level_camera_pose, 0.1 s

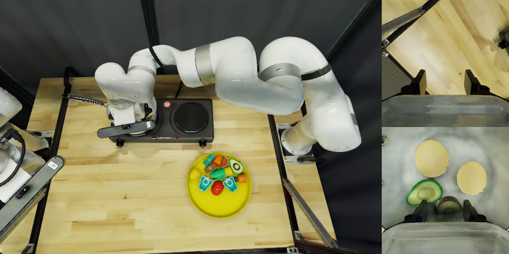R -207 762 357, 0 100 0, 98 0 19, 59. L -395 600 111, 0 100 0, 57 0 82, 59. Camera 886, 1 91 40, 100 -1 0
R448691339500600500598500519059 L401650278500600500557500582059

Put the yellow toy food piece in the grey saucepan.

L401650278500600500557500582060
